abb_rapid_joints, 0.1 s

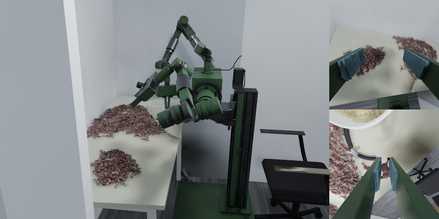R joints 51 74 -56 -123 135 38 118, 267 -270 84, -3 10 -99, -87 -50 -3, 14. L joints -67 21 3 -142 -111 84 -82, 336 377 339, 70 -18 -69, -3 -97 23, 74. Camera -1 1768 811, 13 -93 -34, -99 -14 0
T_ROB_R: MoveAbsJ [50.9,73.7,-56.2,-122.5,134.6,38.0,118.1], vmax, fine, tool0;
T_ROB_R: g_MoveTo 14.0;
T_ROB_L: MoveAbsJ [-67.5,20.9,3.5,-142.4,-111.3,83.7,-81.9], vmax, fine, tool0;
T_ROB_L: g_MoveTo 74.3;

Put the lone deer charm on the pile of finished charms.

T_ROB_R: MoveAbsJ [48.2,70.2,-50.4,-117.7,141.3,40.2,116.0], vmax, fine, tool0;
T_ROB_R: g_MoveTo 0.0;
T_ROB_L: MoveAbsJ [-61.6,26.7,2.8,-143.1,-111.3,75.1,-91.2], vmax, fine, tool0;
T_ROB_L: g_MoveTo 69.1;
